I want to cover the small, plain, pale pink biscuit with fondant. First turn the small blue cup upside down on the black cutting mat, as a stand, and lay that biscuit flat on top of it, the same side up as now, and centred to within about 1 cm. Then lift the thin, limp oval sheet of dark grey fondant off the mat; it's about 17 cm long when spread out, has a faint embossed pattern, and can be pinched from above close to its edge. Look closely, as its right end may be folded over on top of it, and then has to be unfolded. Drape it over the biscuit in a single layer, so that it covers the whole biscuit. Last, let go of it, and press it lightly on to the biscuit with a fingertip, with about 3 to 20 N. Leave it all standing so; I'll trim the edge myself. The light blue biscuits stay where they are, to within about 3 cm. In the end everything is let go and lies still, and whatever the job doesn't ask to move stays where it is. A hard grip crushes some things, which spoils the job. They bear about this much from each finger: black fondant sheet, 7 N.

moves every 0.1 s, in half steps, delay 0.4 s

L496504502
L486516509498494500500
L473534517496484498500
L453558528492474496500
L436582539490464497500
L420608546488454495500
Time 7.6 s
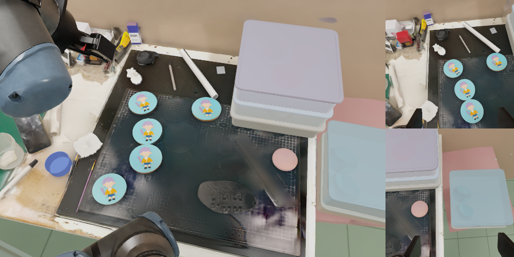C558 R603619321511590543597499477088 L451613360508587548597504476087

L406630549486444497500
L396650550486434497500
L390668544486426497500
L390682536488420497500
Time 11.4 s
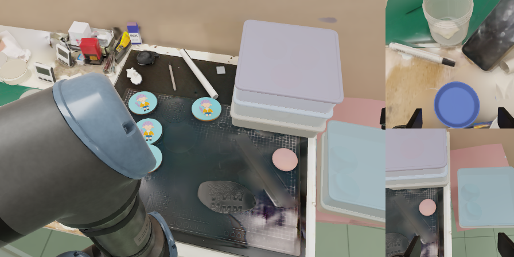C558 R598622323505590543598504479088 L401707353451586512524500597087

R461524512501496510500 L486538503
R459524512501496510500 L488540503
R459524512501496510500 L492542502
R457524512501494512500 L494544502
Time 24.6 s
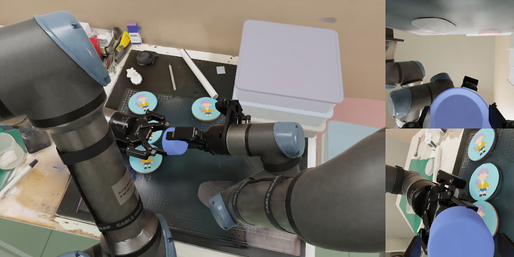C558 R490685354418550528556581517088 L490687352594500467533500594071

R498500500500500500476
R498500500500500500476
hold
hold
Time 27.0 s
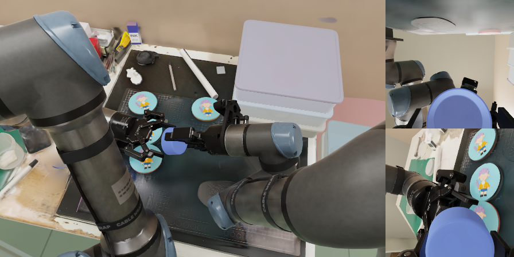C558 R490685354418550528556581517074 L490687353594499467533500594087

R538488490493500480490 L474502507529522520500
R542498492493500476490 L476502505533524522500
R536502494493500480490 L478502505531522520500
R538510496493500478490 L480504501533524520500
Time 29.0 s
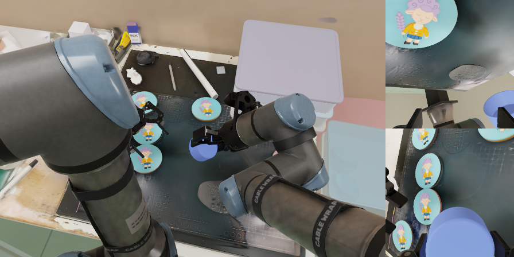C558 R511692352445582519584555507074 L479693351565556448573472562087

R526522503493500478490 L495514486531522520500
R528522505493500478490 L495514486533524520460
R530524504493500476490 L495516484535526522460
R528522505493500480490 L495514486531522518460
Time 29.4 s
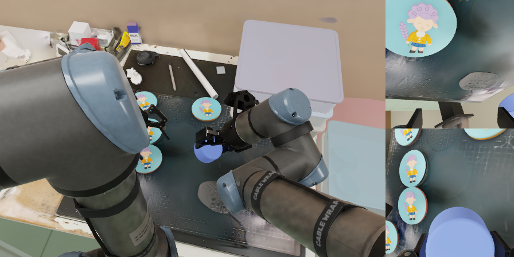C558 R514695352452586516588548505074 L479695349556566450580471552087

R530524504493498478490 L495514486533524520490
R532528502493498476490 L495516486535524522460
R528524503493498478490 L497514488531522518466
R528526503493500478490 L497514488533524520479
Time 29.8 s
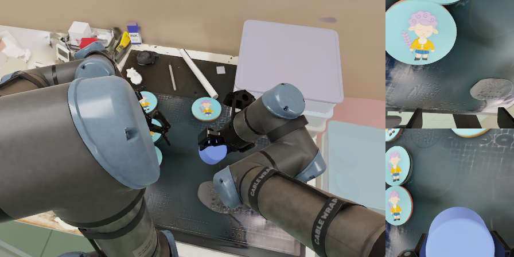C558 R518698353461591513592538503074 L478697347543578456588473538076

R528526503493500478490 L497514486533524520479
R528524503493500478490 L497512488531522520486
R528524503493500478490 L495512488529522518500
R526522503493500480490 L495512488529520518500
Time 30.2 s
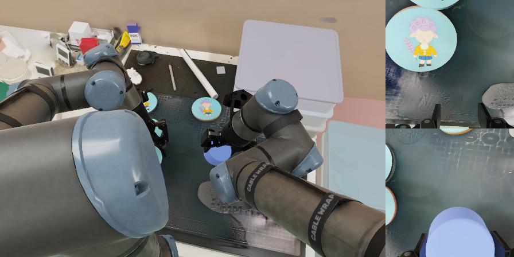C558 R521701353470595510595530503074 L478699346533587463594476526040

R524522503493500480490 L495512488527520517500
R522520503495500484490 L495510490525518515500
R520518503495500484490 L497510490523516515500
R518516503495500486490 L498508492521514513500
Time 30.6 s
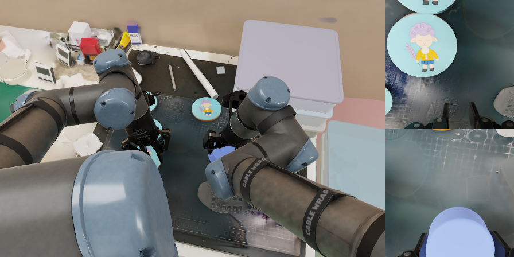C558 R525704354479597507598521502074 L477700344522593472597481514027

R516514503495500486490 L498508492519514513500
R516514501495500488490 L498506494517512511500
R514512501495500490490 L498506494517512509500
R512512501497500490490 L498504494515510509500
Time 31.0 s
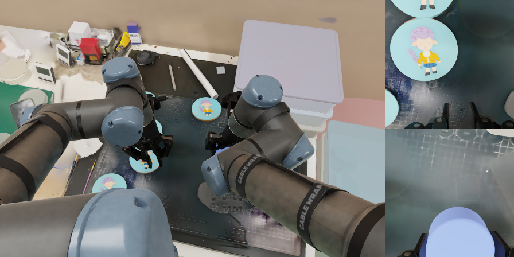C558 R527707354486599505599514502074 L477702343515597480599486505027

R510510501498500492490 L498504496512508507500
R510508501498500492490 L498504496510508507500
R508508502498500494490 L498504496510506505500
R508506502498500494490 L498504496510506505500
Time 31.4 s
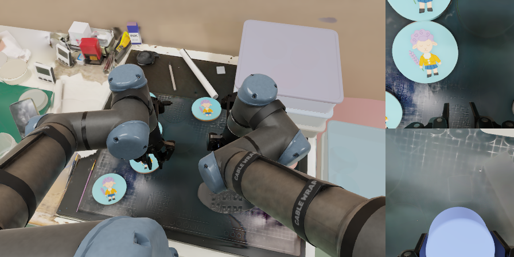C558 R529708354490599503599510501074 L477702342510598486599490500027

R508506500498500494490 L500502496508506506500
R506506500 L500502496508506506500
R506506500498500494490 L500502496508506506500
R506506502 L498502496508504506500
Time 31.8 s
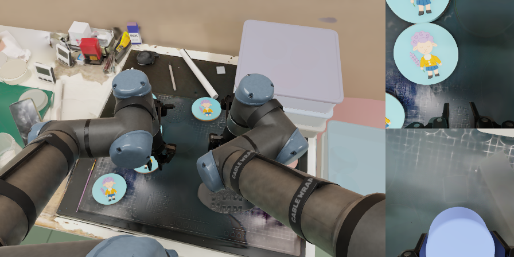C558 R531709354493600502600507501074 L477703342506599490600493495027

R506506502 L498502498508504506500
R506506502498500494490 L498502498508504504500
R506506502 L498502498508504504500
R506504500 L498502496508506504500
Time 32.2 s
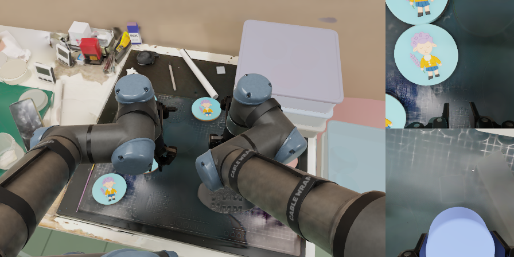C558 R531710354495600501600505501074 L477703341504600493600495493027

R506504500498500494490 L498502496506506504500
R506504500 L500502496506506506500
R504504500 L500502498506504504500
R504504500 L500502498504502504500
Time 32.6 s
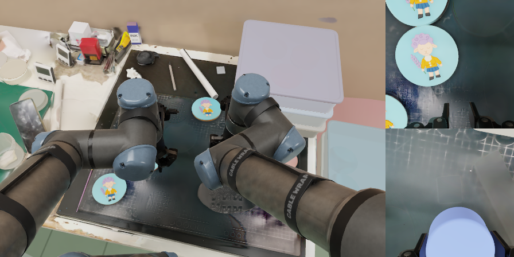C558 R532711354498600501600502501074 L477704341502600497600497491027

hold
hold
hold
hold
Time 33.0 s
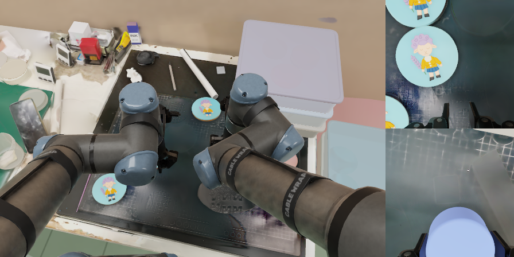C558 R533711354499600500600501501074 L477704341501600499599499489027

hold
hold
hold
R500508500
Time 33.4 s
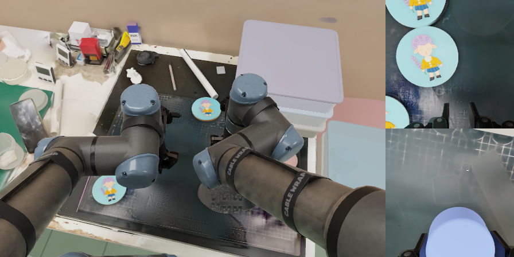C558 R533711354500600500600500501074 L477704341500600500599500488027

R500518500
R500528500
R500534500
R500538500
R500540500
R500530500
R500522500
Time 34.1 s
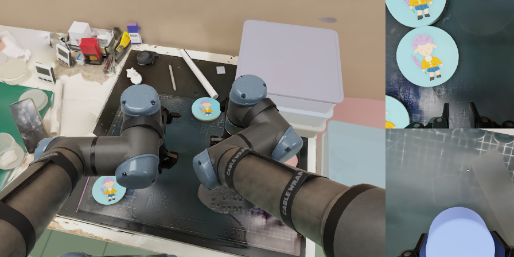C558 R533714354500600500600500501074 L477704341500600500599500489027

R500512500500500500514
R500506500500500500514
R500504500500500500514
R500502500500500500514
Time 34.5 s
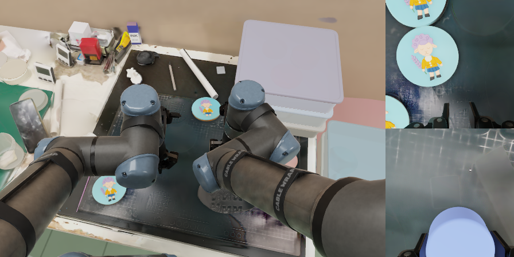C558 R533718355500600500600500501074 L477704341500600500599500489027

R500502500500500500514
hold
hold
hold
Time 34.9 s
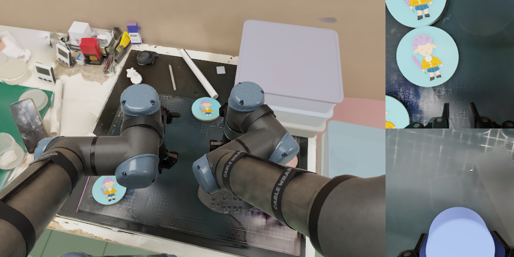C558 R533719355500600500600500501088 L477704341500600500599500489027

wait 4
R500486500
R500474500
R500462500
R500454502
R500452502
R508454502
R516456501504502500500
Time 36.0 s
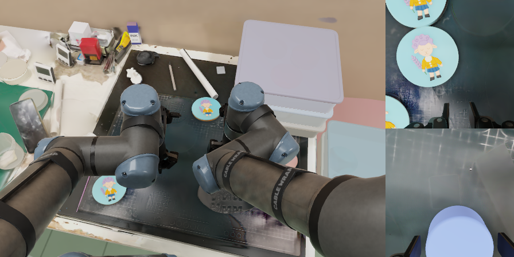C558 R533717354500600499600500501087 L477704341500600500599500489027

R524456503504504500500
R528458503506506500500
R528466501504506500500
R532476500504508500500
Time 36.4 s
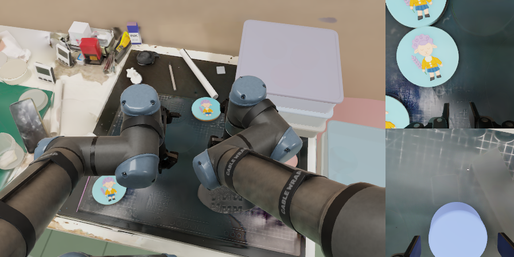C558 R534712354500600499600500501087 L477704341500600500599500489027

R538486500506508500500
R542492502506510500500
R546496502508510500500
R546498502508510500500
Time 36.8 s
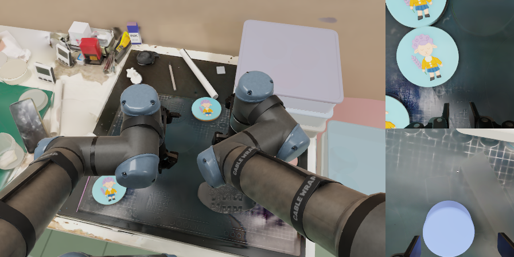C558 R537708355500600501600500499087 L477704341500600500599500489027

R548500501508510500500
R548502501508510500500
R548502501508510500500
R548502501506510500500
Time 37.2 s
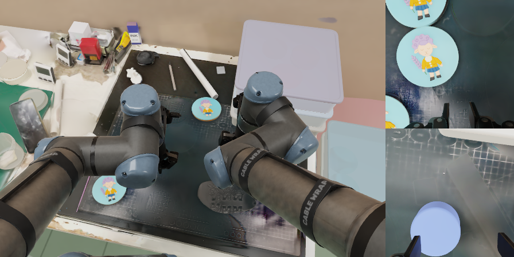C558 R542707355501600504600500495087 L477704341500600500599500489027

R548502501506510500500
R548500501506510500500
R548500503508510500500
R548500503508510500500
